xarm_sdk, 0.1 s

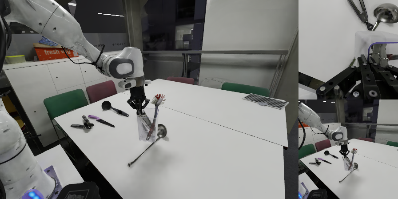R 513 -106 219, -1 -3 -100, 53 -85 2, 4. Camera 107 -586 586, 65 64 -42, 68 -73 -6
arm.set_servo_cartesian([512.6, -106.1, 219.2, 179.0, 1.4, 31.7])
arm.set_gripper_position(36)

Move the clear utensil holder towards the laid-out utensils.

arm.set_servo_cartesian([499.5, -66.0, 221.4, 178.3, 0.1, 35.2])
arm.set_gripper_position(0)
